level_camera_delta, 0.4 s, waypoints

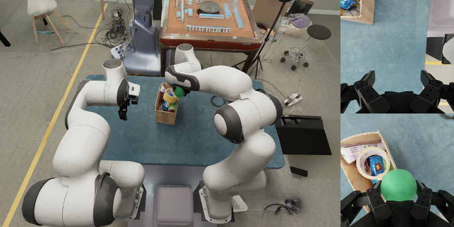R 83 903 726, 0 100 -1, 88 0 -47, 62. L -205 835 534, 0 100 -2, -3 -2 -100, 85. Camera 1148, 2 85 53, 100 -3 0

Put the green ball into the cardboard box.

R423551459500460500460
